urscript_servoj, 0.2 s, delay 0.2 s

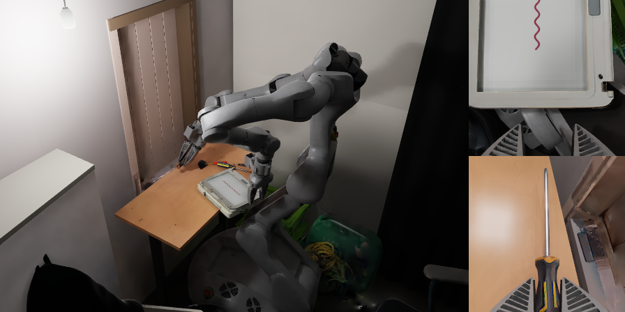R joints -45 -23 -49 -60 -7 -24 45, 662 -86 63, 37 39 -84, 91 -34 24, 25. L joints -1 35 141 -137 -122 -1 60, 226 66 75, 13 -9 -99, -53 -85 1, 49. Camera -235 1462 1308, 31 -77 -56, -93 -37 0
servoj([-0.7823, -0.4068, -0.8466, -1.0430, -0.1281, -0.4235, 0.7815]) # right
rq_move(202) # right
servoj([-0.0143, 0.6064, 2.4651, -2.3963, -2.1371, -0.0147, 1.0445]) # left
rq_move(150) # left

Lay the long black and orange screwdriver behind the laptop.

servoj([-0.7720, -0.3670, -0.8586, -0.9318, -0.1284, -0.3524, 0.7536]) # right
rq_move(255) # right
rq_move(147) # left
